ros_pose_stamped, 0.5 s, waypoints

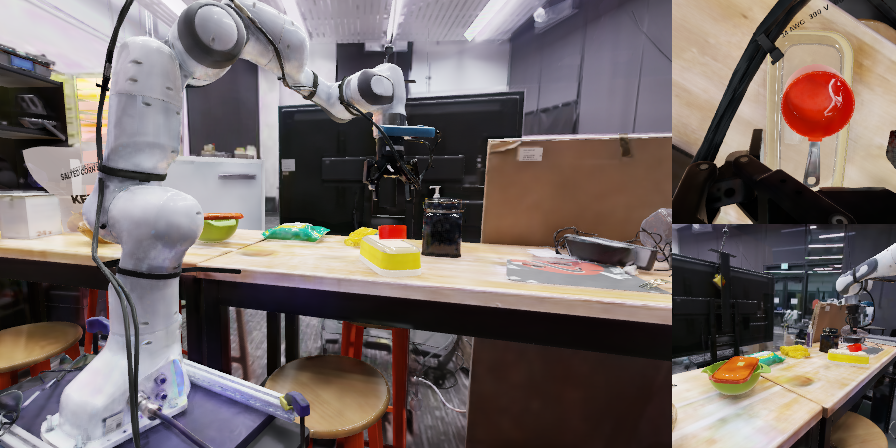R 501 -300 179, -11 -10 -99, -64 77 -1, 88. Camera -391 -571 232, 89 44 -13, 44 -90 1
pose: {position: {x: 0.5013, y: -0.3000, z: 0.1789}, orientation: {x: 0.338, y: -0.938, z: 0.031, w: 0.068}}
gripper: {position: 0.0884}

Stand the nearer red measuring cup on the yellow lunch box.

pose: {position: {x: 0.4969, y: -0.3002, z: 0.1820}, orientation: {x: 0.343, y: -0.936, z: 0.026, w: 0.075}}
